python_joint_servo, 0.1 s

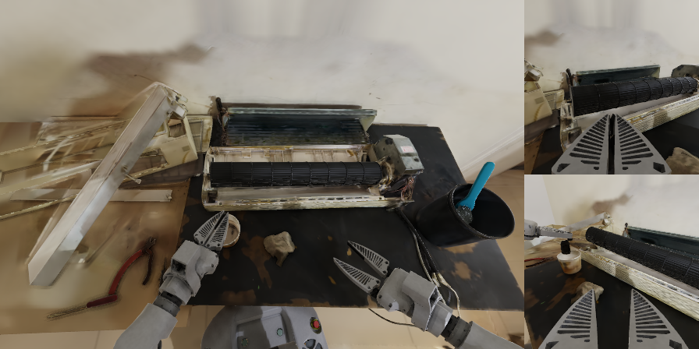R joints -112 -56 20 -120 48 -15 16, 366 -272 154, 78 46 -43, 51 -86 0, 58. L joints 62 21 14 -102 -17 30 -20, 544 50 172, 77 -55 -31, -58 -81 1, 7. Base. Camera 325 8 798, 47 -14 -87, -23 -97 4
right.servo_j([-1.962, -0.976, 0.351, -2.090, 0.831, -0.259, 0.286])
right.gripper.move(0.058)
left.servo_j([1.089, 0.375, 0.241, -1.772, -0.304, 0.525, -0.354])
left.gripper.move(0.007)
base.move(0.000, 0.000, 0.000)

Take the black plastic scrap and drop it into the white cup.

right.gripper.move(0.060)
left.servo_j([1.097, 0.372, 0.259, -1.675, -0.282, 0.423, -0.361])
left.gripper.move(0.000)
